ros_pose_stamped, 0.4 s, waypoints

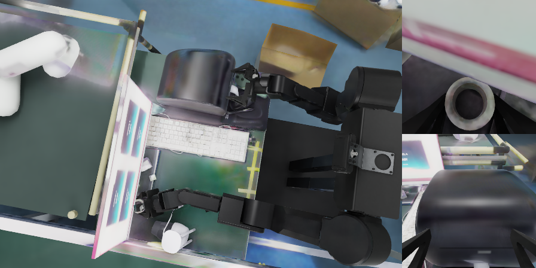R 373 -233 203, 92 0 -38, -1 -100 -2, 99. L 639 274 23, 75 33 -58, 41 -91 1, 55. Camera 424 126 1260, 2 -15 -99, -98 -19 1
right_pose: {position: {x: 0.3726, y: -0.2326, z: 0.2030}, orientation: {x: -0.832, y: 0.008, z: -0.555, w: 0.007}}
right_gripper: {position: 0.0991}
left_pose: {position: {x: 0.6387, y: 0.2741, z: 0.0229}, orientation: {x: -0.868, y: -0.189, z: -0.450, w: 0.094}}
left_gripper: {position: 0.0546}

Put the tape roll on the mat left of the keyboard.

left_pose: {position: {x: 0.6313, y: 0.2606, z: 0.0405}, orientation: {x: -0.867, y: -0.189, z: -0.451, w: 0.094}}
left_gripper: {position: 0.0133}
